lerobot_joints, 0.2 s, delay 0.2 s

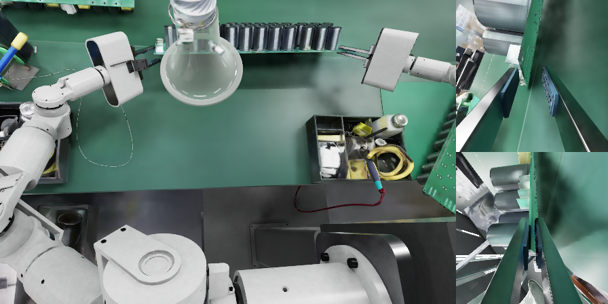R joints -26 67 -6 -69 -58 -5 -104, 601 -128 106, 52 74 -44, -70 7 -71, 5. L joints 53 42 -29 -54 27 -35 -26, 570 446 87, 65 -60 -47, -69 -21 -69, 27. Camera 94 369 809, 25 -16 -96, -5 -99 15
{"right_j1.pos": -26.0, "right_j2.pos": 67.0, "right_j3.pos": -5.6, "right_j4.pos": -69.0, "right_j5.pos": -57.9, "right_j6.pos": -5.1, "right_j7.pos": -104.2, "right_grip.pos": 6, "left_j1.pos": 52.8, "left_j2.pos": 42.5, "left_j3.pos": -28.8, "left_j4.pos": -54.0, "left_j5.pos": 27.3, "left_j6.pos": -34.9, "left_j7.pos": -25.7, "left_grip.pos": 29}

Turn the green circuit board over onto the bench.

{"right_j1.pos": -26.0, "right_j2.pos": 67.0, "right_j3.pos": -5.6, "right_j4.pos": -69.0, "right_j5.pos": -57.9, "right_j6.pos": -5.1, "right_j7.pos": -104.1, "right_grip.pos": 0, "left_j1.pos": 52.3, "left_j2.pos": 43.9, "left_j3.pos": -28.3, "left_j4.pos": -52.6, "left_j5.pos": 27.3, "left_j6.pos": -34.7, "left_j7.pos": -25.4, "left_grip.pos": 23}
